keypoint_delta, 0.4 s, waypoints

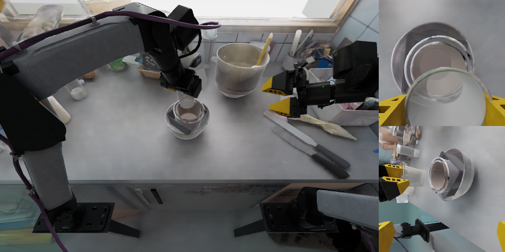R 244 314 352, -77 50 39, 57 81 10, 92. L -9 336 406, 29 91 30, 86 -10 -51, 60. Camera 568, 1 79 61, 100 -1 0

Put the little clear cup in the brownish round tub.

R500500500497497499503504500 L517507507485506501491500494
